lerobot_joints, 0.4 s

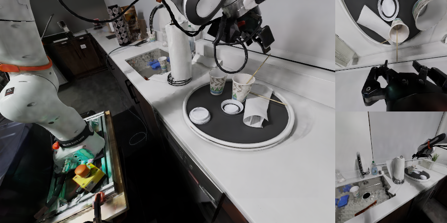R joints 3 19 -16 -104 11 159 -7, 759 -157 256, 57 -12 -82, 21 98 0, 87. Camera 266 -511 477, 20 71 -68, 90 -41 -15
{"j1.pos": 3.0, "j2.pos": 19.0, "j3.pos": -15.5, "j4.pos": -104.1, "j5.pos": 11.0, "j6.pos": 158.6, "j7.pos": -7.3, "grip.pos": 100}

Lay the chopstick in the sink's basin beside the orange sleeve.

{"j1.pos": 0.2, "j2.pos": 24.6, "j3.pos": -12.9, "j4.pos": -99.4, "j5.pos": 13.7, "j6.pos": 159.0, "j7.pos": -10.5, "grip.pos": 82}
